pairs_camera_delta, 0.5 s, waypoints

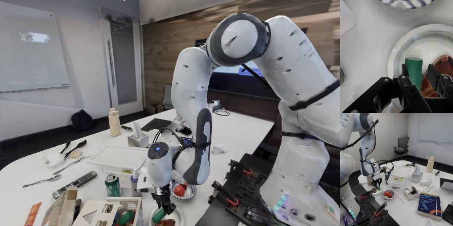R -30 421 601, 2 88 48, 72 32 -61, 34. Camera 654, 3 -94 -34

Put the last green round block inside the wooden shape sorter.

position x=-4 y=+21 z=+11 rotation rx=+0.6 ry=-0.2 rz=-0.7 grip=-1
